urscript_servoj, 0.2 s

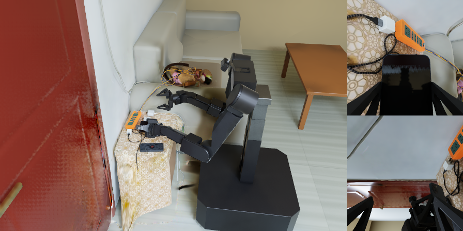R joints -7 1 -7 -103 -90 -20 36, 492 -158 195, 87 49 0, 0 0 -100, 90. L joints 26 -4 -26 75 70 18 -43, 539 -15 85, 52 -71 -47, -3 -57 82, 71. Camera 162 1500 1239, 11 -82 -56, -99 -14 0
servoj([-0.1206, 0.0093, -0.1197, -1.7935, -1.5673, -0.3417, 0.6317]) # right
rq_move(24) # right
servoj([0.4545, -0.0630, -0.4472, 1.3025, 1.2283, 0.3081, -0.7419]) # left
rq_move(74) # left

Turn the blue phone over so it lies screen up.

servoj([-0.1122, 0.0095, -0.1276, -1.8024, -1.5664, -0.3456, 0.6239]) # right
rq_move(23) # right
servoj([0.4844, -0.0790, -0.5466, 1.3427, 1.1057, 0.3831, -0.7492]) # left
rq_move(111) # left
